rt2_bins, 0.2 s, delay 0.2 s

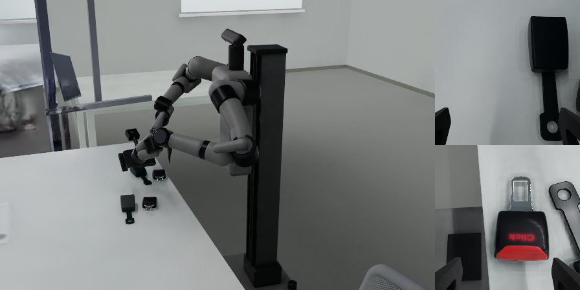R 327 -37 57, 2 67 -74, 100 -5 -2, 65. L 445 59 90, 17 -75 -64, -97 -23 1, 79. Base. Camera 615 1871 825, -25 -91 -34, -96 26 0

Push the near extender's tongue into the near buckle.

0 122 138 114 129 133 127 71 128 128 128 128 128 128 30 128 128 128
